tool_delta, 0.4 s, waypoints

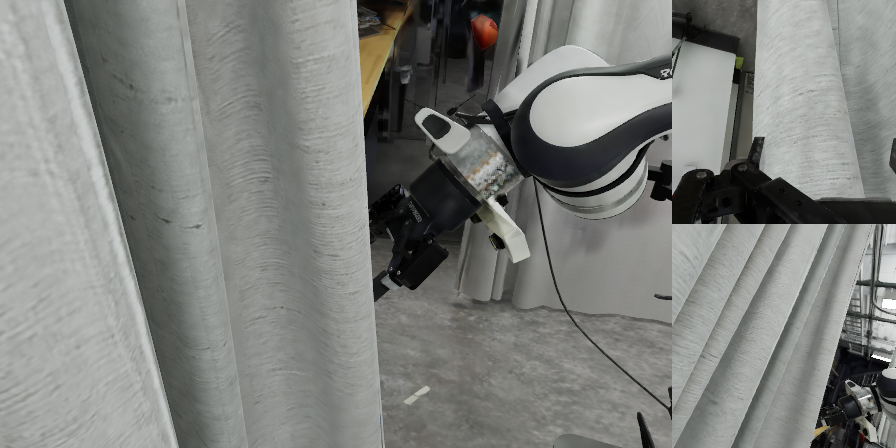R 27 387 533, -70 70 -11, 17 1 -99, 88. Camera 736, 0 51 86, 100 0 0

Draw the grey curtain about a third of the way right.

R506512489499501500500
